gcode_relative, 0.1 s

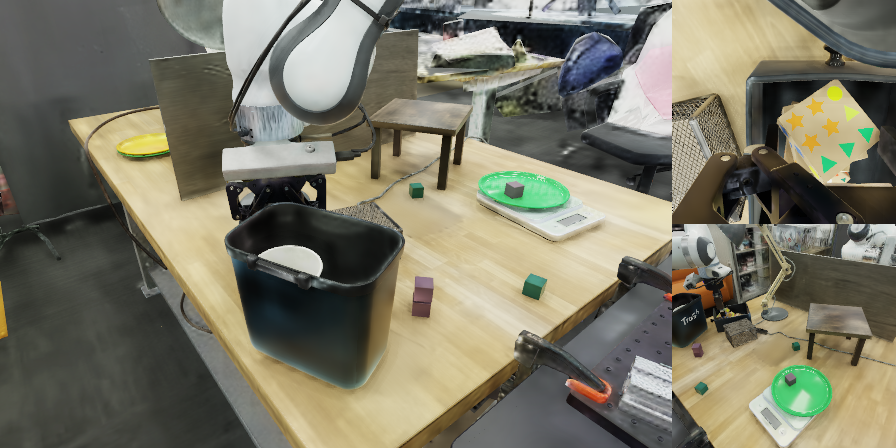R 544 280 76, 3 -3 -100, 50 86 -1, 74. Camera 24 560 428, 70 -52 -50, -60 -80 -2

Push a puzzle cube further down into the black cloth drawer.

G91 G1 X-0.2 Y-0.5 Z-0.1 A0.0 B0.0 C0.0 S70.1
